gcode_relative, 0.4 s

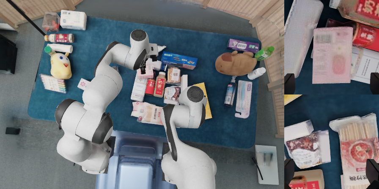R 310 -210 217, 0 0 -100, -98 20 0, 85. L 510 28 162, -14 -7 -99, -97 -20 15, 85. Camera 141 -17 1507, 15 2 -99, 12 -99 0

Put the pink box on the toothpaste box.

T1 G91 G1 X0.0 Y0.0 Z0.0 A0.0 B0.0 C0.0 S85.0
T2 G91 G1 X-4.0 Y-9.3 Z-39.0 A2.4 B0.3 C-0.6 S85.0
